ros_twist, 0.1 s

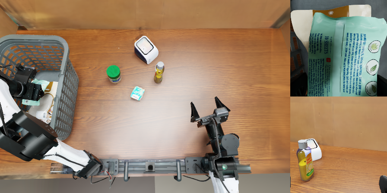R 242 -212 199, 98 20 0, 20 -98 1, 98. L 313 510 154, 23 0 -97, -14 -99 -3, 71. Camera 29 34 896, 33 -1 -95, -2 -100 0

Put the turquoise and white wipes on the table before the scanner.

right_twist: {linear: {x: 0.000, y: 0.000, z: 0.000}, angular: {x: 0.00, y: 0.00, z: 0.00}}
right_gripper: {position: 0.098}
left_twist: {linear: {x: 0.003, y: -0.087, z: 0.222}, angular: {x: 0.32, y: -0.19, z: 0.04}}
left_gripper: {position: 0.068}
